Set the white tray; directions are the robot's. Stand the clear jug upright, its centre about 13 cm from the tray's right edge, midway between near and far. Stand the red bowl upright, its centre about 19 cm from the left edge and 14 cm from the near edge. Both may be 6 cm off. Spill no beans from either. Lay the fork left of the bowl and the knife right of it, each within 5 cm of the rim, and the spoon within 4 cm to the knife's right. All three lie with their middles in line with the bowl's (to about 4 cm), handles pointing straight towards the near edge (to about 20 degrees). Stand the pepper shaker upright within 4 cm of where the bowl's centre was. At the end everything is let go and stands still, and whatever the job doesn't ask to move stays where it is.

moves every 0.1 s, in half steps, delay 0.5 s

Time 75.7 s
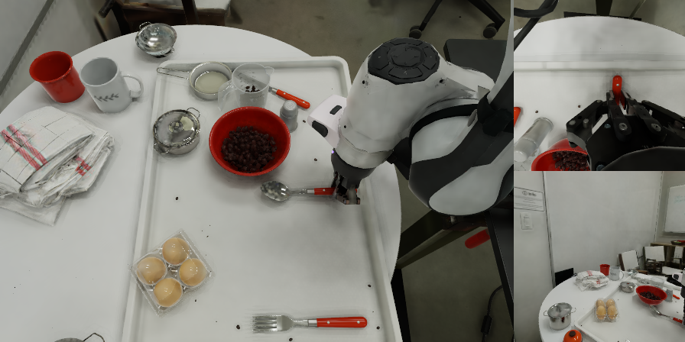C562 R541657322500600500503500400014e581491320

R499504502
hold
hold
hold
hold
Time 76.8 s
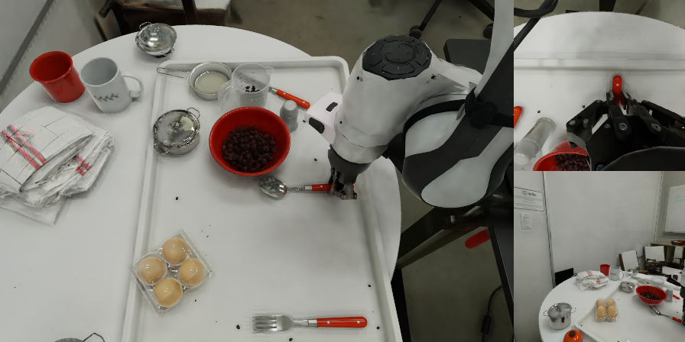C562 R541659324500600500505500400014e580492322

R501500498500502500511
R501500498500500500511
hold
R500484500
R500468500
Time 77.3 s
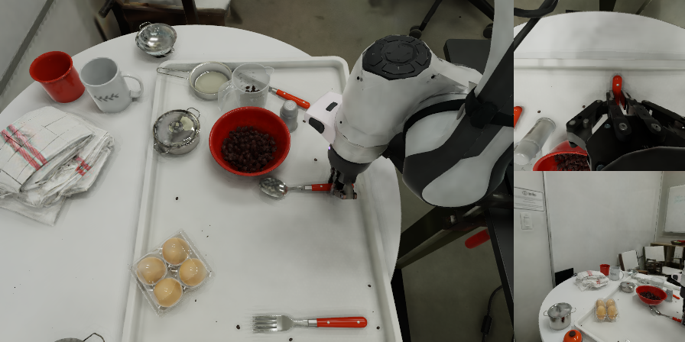C562 R541659324500600500505500400014e580492322

R496430500503502499511
R491394499503502499511
R468382494511506497508
R447380491518510497500
R407398483528518496500
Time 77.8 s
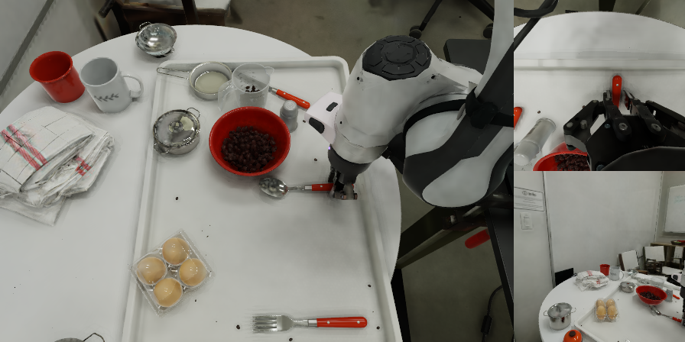C562 R541658324500600500504500400025e581491321

R374420476535522496500
R346438475541526495500
R327454483544528494500
R333468493545526492500
R342480501543524491500
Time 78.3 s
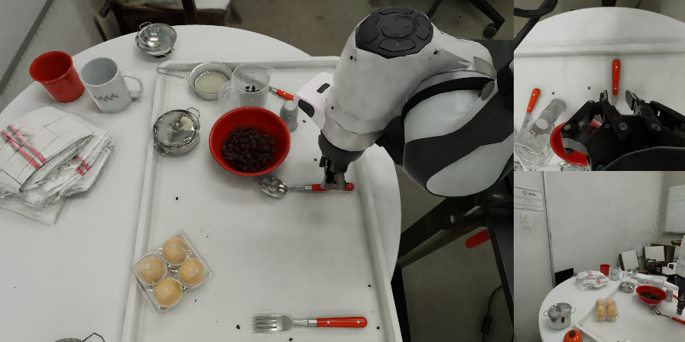C562 R533645324499600506500506400036e587485315

R378502511535518493500
R409518514528512494500
R447528517519506495500
R473526516512502496500
R488518511507500497500
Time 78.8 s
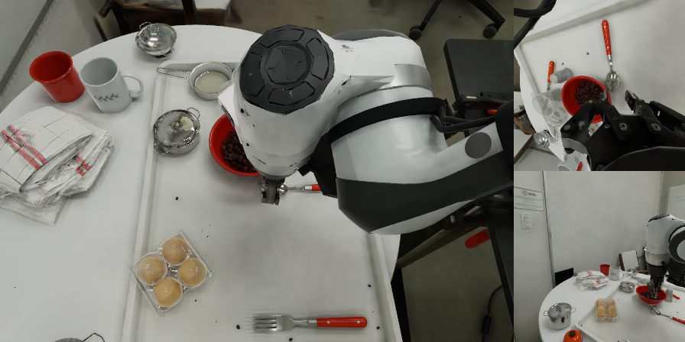C562 R507632318504596527485527405036e589488296

R495510509
R497502505
R496498502
R497498501
R496498500
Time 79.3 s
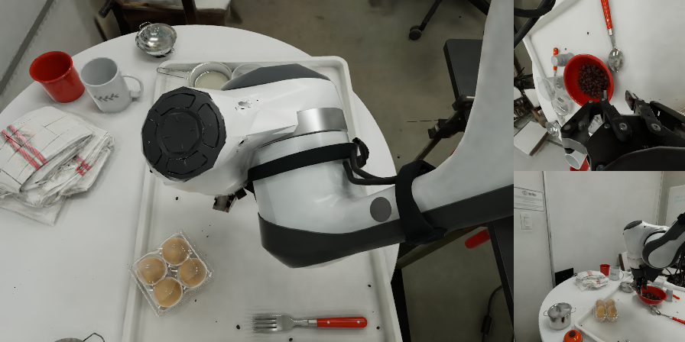C562 R494636320508592539479539410036e582502290

R496498500
R495496497
R495496497
R496494495
R496494495
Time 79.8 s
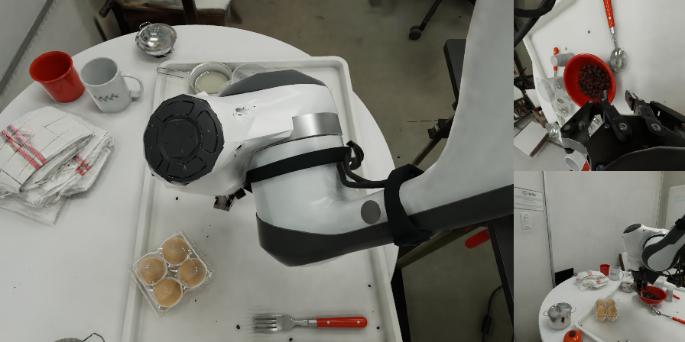C562 R494638322509591540479541411036e581504290

R496496495
R499496497
hold
hold
hold
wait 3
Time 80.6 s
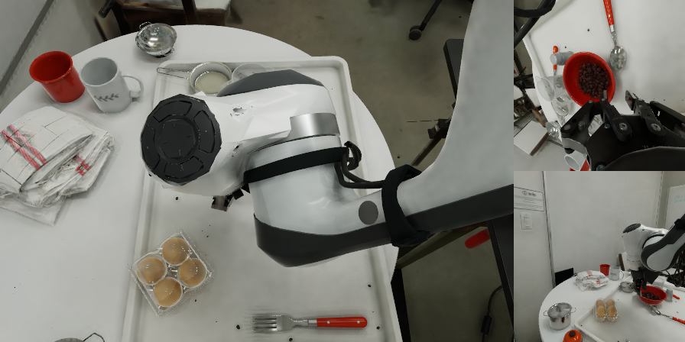C562 R493638322508591540479540411036e581504290

hold
R501510506
R501522510
R505542519
R502558527
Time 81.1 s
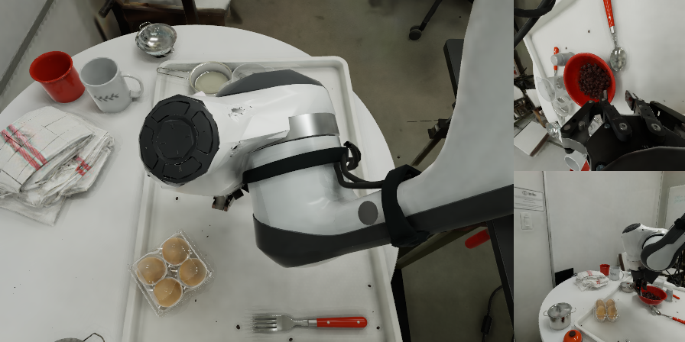C562 R493638322509591540480541411036e581504290

R499566528
R496566526
R493556515
R492544505493502503500
R492530497493502503500
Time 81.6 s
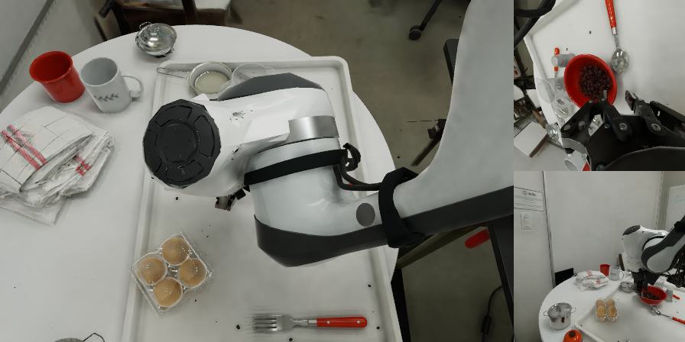C562 R495640323510591541480542411036e580506290

R491522492492502505500
R492514490492502505500
R492512490492502505500
R493510489492502505500
R493510489492502505500
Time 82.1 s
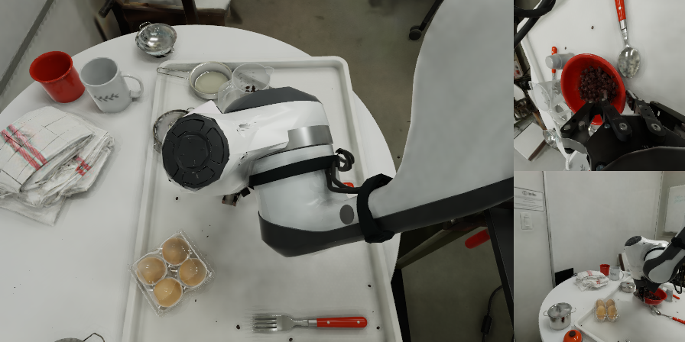C562 R496649329511590543481544412036e577512290

R495512490492502505500
R495510492493502503500
R498506496
hold
R500500500498498499463
R501498498500498500463
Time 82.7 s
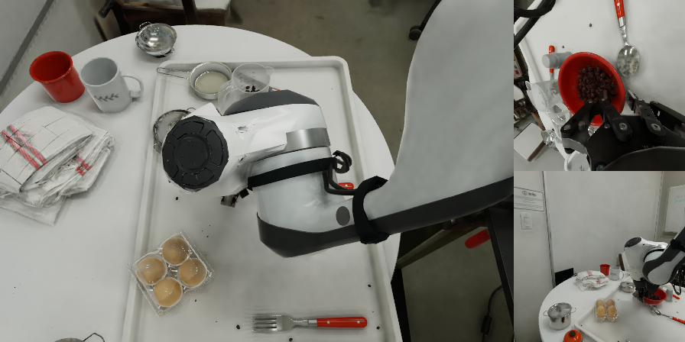C562 R495650329510590542480543412036e577513290

R501498498500500500467
R501498498500500500477
R503498499500500500487
R502498501500500500494
R502498501500500500494
